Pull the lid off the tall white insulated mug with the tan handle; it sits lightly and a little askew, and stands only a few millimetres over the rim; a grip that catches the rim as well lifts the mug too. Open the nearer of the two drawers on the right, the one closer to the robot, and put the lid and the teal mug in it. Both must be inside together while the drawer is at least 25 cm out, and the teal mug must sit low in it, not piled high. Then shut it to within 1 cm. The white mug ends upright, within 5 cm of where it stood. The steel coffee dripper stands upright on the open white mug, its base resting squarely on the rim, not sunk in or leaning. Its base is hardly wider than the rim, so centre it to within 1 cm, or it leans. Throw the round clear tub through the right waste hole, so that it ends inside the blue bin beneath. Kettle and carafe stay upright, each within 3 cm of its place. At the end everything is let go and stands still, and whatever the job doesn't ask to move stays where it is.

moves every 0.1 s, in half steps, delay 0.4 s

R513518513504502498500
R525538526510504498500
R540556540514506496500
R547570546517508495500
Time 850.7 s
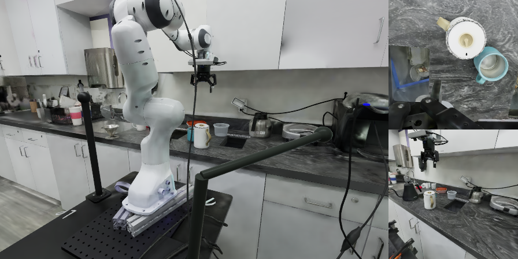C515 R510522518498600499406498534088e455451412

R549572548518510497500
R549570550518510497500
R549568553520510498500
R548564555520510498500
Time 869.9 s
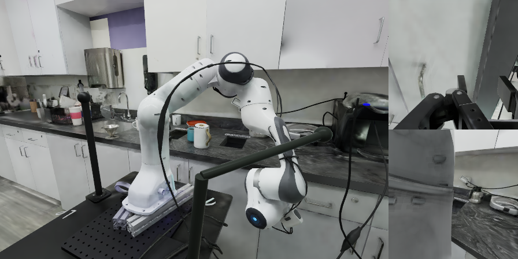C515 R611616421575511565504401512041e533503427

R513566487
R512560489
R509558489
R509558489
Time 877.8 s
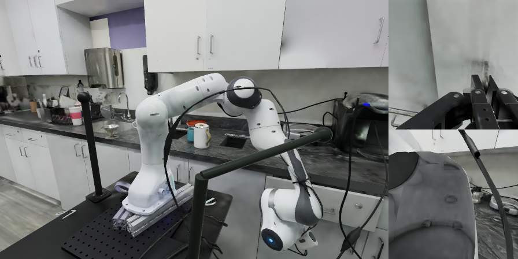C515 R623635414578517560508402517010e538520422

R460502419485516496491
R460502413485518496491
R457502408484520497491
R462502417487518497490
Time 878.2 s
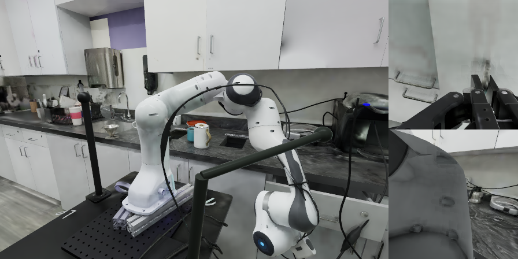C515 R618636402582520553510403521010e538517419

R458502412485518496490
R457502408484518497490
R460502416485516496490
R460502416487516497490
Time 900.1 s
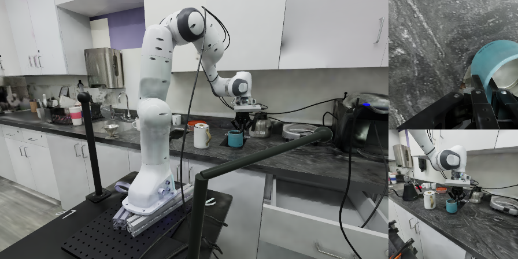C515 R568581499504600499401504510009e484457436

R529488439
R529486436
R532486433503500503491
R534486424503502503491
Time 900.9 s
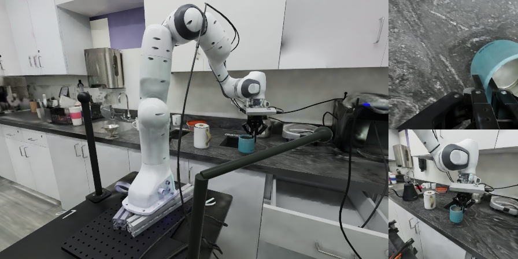C515 R578582477502600497401503514009e485456432

R529488439
R533488437
R537486435503500503491
R545486426
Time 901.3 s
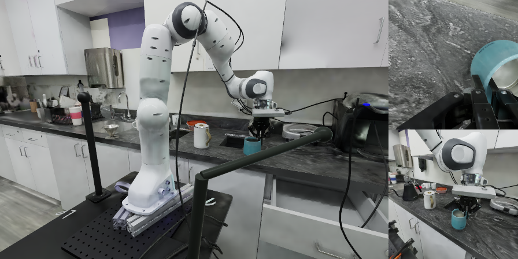C515 R582582465502600496401502516009e485456430

R541486440
R545488439503500503491
R548490438503502503491
R553492429
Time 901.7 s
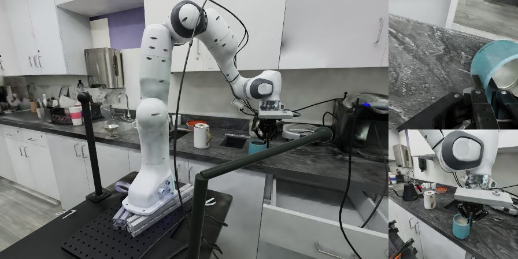C515 R585582454501600495402502518009e486456428

R550494442
R553498438502500504491
R556500435502502504491
R561500426
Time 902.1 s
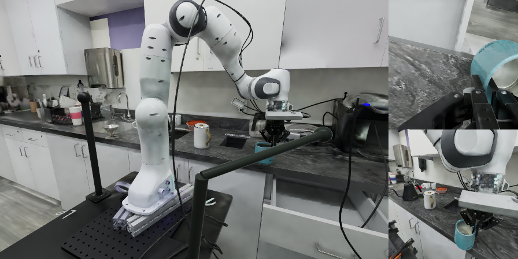C515 R589581443501600495402502520009e487456426

R555500439
R558510439503500503491
R562520440
R569530435502500504491
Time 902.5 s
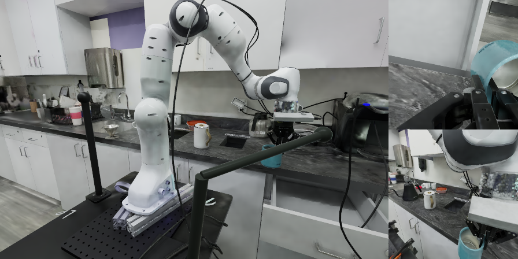C515 R593581432500600494403501523009e489457424

R563526448
R568540455
R569548463
R568550468
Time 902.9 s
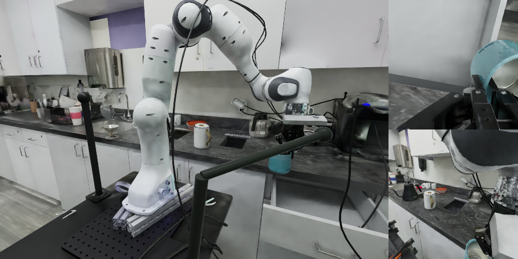C515 R598583422500600494403501524009e494459422

R567550472
R563540477
R559534481505496497491
R555528486504496495491
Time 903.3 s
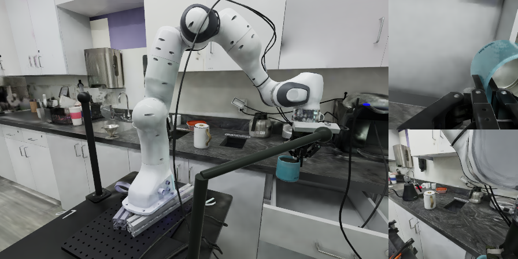C515 R603588415498600493403499525009e501463420

R551524488504498495491
R549522491504498495491
R546522491505498497491
R546522491505496497491
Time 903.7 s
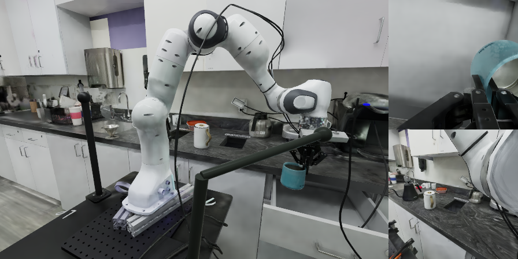C515 R607594412497600493403498525009e506467420

R544522490505496497491
R543518491504496495491
R539514496504498495491
R535510498504498495491
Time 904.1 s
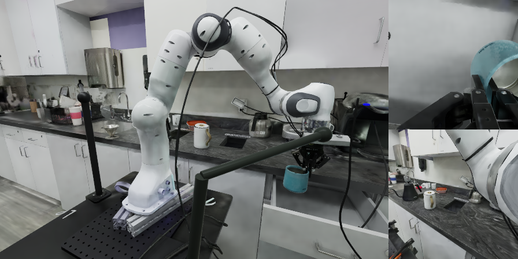C515 R609596411497600493403498525009e509469419

R533508498504498495491
R533506498504498495491
R533506498504498495491
R528506497
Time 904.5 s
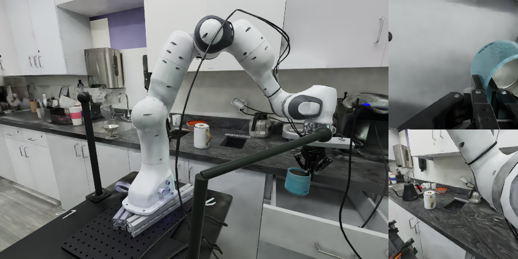C515 R610598410497600493403498525009e510470419

R520506498
R511504499
R504502501
hold
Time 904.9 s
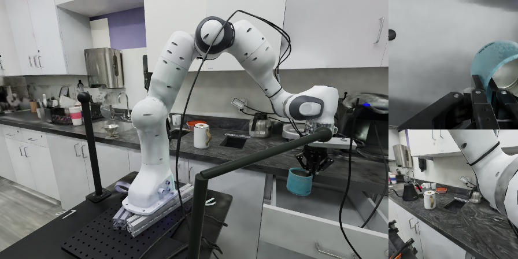C515 R613598410498600494403500524009e511471419

R497496500
R496496502
R494496501
R494496501
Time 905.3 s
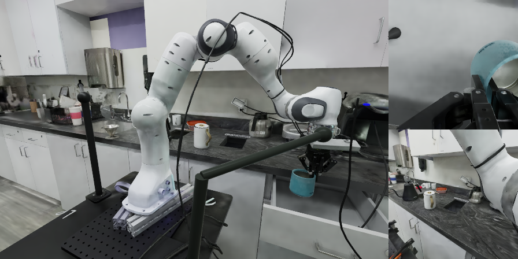C515 R614599410499600495403500524009e513473419

R494496501
R494496501
R494496501
R494496501
R494520501
R494542501
R496572502
R499596502
R502600501
R503598500
R504586501
R507572501
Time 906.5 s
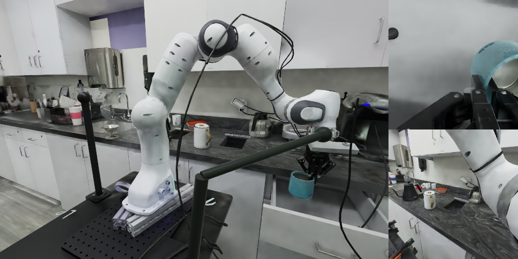C515 R614604410499600495403500524009e515474419

R510558500
R513542500
R513536500
R513532500
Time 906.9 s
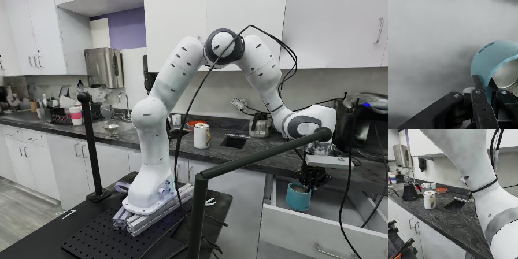C515 R612617410498600495403500524009e520479419

R513532500
R513530500
R513532500
R513532500
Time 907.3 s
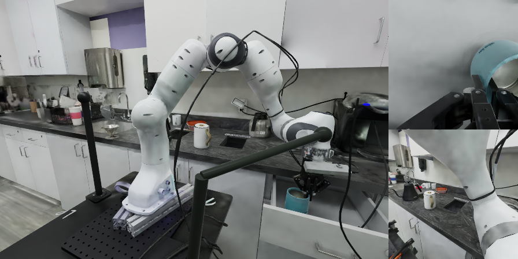C515 R612621410498600495403500524009e522482419

R513532500
R513528500
R512522502
R512518502
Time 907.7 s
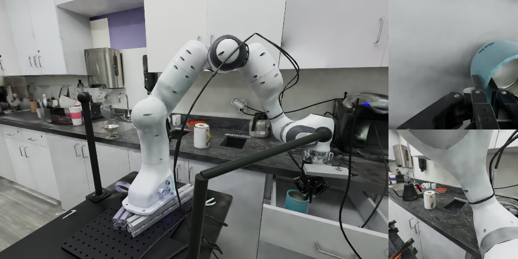C515 R612624410499600495403500524009e523484419

R512514502
R510514500
R510514500
R509512502
